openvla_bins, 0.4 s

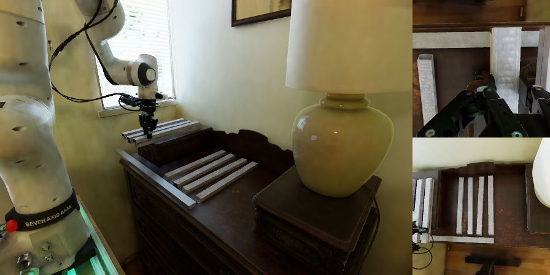R -272 -10 939, -8 96 25, -68 -24 69, 32. Camera 463, -1 -94 -35

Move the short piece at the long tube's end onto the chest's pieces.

127 129 129 128 127 129 134
